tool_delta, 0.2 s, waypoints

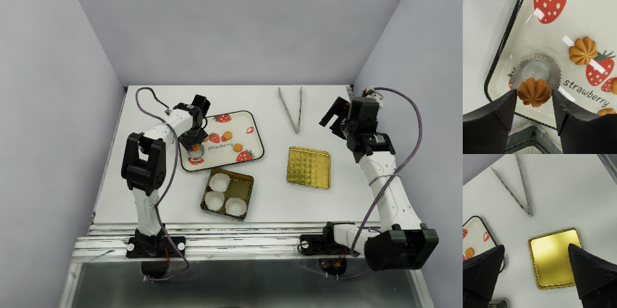R 353 692 519, 17 55 81, 87 30 -39, 83. L -152 880 554, -26 93 27, 72 0 69, 43. Camera 952, 0 86 50, 100 0 0

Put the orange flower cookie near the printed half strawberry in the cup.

R500500500 L497500506500500500486
